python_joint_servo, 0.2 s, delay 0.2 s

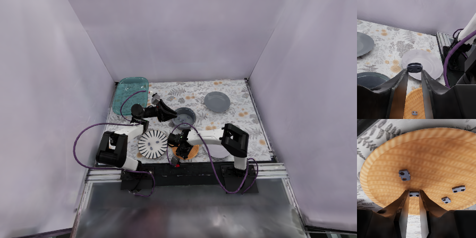R joints 70 109 71 -51 0 -76, 145 -5 21, 0 0 -100, 55 83 0, 15. L joints -15 83 37 69 73 -35, 261 64 258, 4 -99 10, -97 -1 23, 21. Camera -179 38 941, 51 1 -86, -2 -100 -2
right.servo_j([1.221, 1.903, 1.240, -0.892, -0.006, -1.329])
right.gripper.move(0.015)
left.servo_j([-0.256, 1.457, 0.652, 1.202, 1.275, -0.610])
left.gripper.move(0.021)

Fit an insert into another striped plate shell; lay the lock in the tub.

right.servo_j([1.166, 1.833, 1.240, -0.912, -0.096, -1.316])
right.gripper.move(0.000)
left.servo_j([-0.268, 1.462, 0.634, 1.210, 1.264, -0.591])
left.gripper.move(0.000)
